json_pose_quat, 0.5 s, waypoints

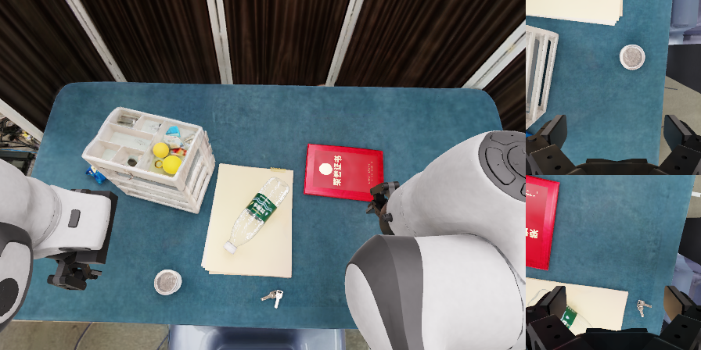R 336 -226 304, 0 1 -100, -100 -10 0, 85. L 325 249 306, -2 0 -100, -100 2 2, 85. Camera 243 -28 859, 35 0 -94, -1 -100 0
{"right": {"position": [0.336, -0.226, 0.304], "rotation": [0.005, -0.740, 0.672, 0.002], "gripper": 0.085}, "left": {"position": [0.325, 0.249, 0.306], "rotation": [0.008, 0.698, -0.716, -0.008], "gripper": 0.085}}

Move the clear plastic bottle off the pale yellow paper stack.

{"right": {"position": [0.399, -0.075, 0.186], "rotation": [0.001, -0.890, 0.456, 0.001]}}
